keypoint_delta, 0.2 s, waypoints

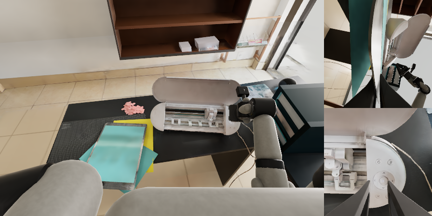R 324 551 476, 5 80 59, 100 -1 -7, 22. L -232 632 202, 56 21 80, 1 -97 25, 4. Base. Camera 687, 0 73 69, 100 1 0

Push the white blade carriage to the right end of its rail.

R453503505516494508472494512 L501495500498544490498532486 B500500500
